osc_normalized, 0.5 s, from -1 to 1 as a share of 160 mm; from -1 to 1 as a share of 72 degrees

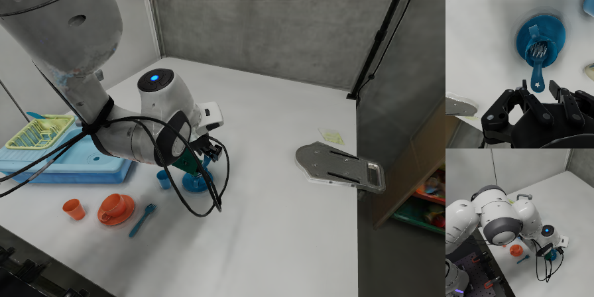R 661 -126 78, 42 -6 -91, 14 99 0, 50. Camera 218 -364 564, 68 29 -67, 39 -92 1

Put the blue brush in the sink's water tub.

[-0.016, 0.001, 0.084, 0.000, 0.001, -0.007, 1.00]
